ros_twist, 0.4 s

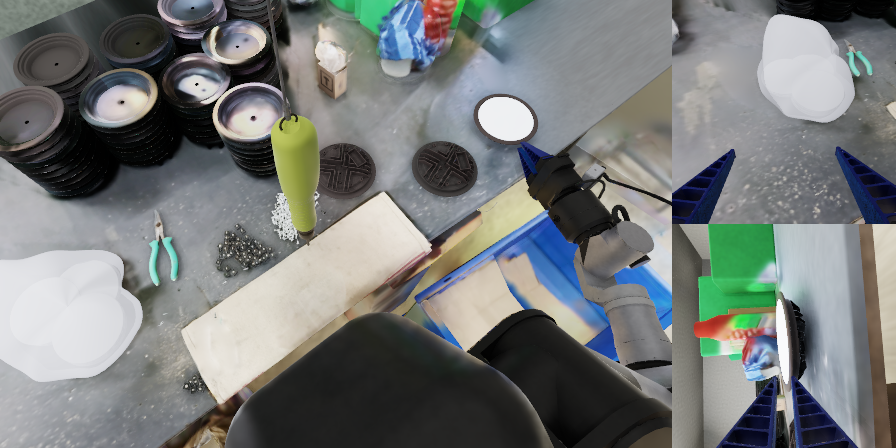R 278 -666 42, 91 -39 -14, -12 5 -99, 16. L 343 416 157, 76 -31 -57, -38 -93 0, 103. Camera 120 -27 746, 33 -25 -91, -60 -80 0

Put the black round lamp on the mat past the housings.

right_twist: {linear: {x: -0.073, y: 0.032, z: 0.087}, angular: {x: 0.00, y: 0.00, z: 0.00}}
right_gripper: {position: 0.016}
left_twist: {linear: {x: 0.000, y: 0.000, z: 0.000}, angular: {x: 0.00, y: 0.00, z: 0.00}}
left_gripper: {position: 0.103}
